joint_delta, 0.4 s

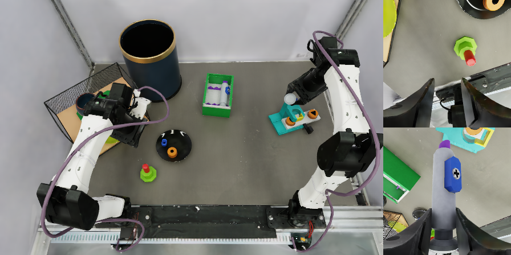R joints -4 101 108 -80 -3 54, 362 -294 232, 28 4 -96, -80 -54 -25, 32. L joints -12 74 73 -74 3 13, 221 264 188, 25 -10 -96, -42 -91 -1, 39. Camera -157 31 965, 48 3 -87, 1 -100 -3

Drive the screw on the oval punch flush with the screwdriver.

R424542556425408640468 L500500500500500500501
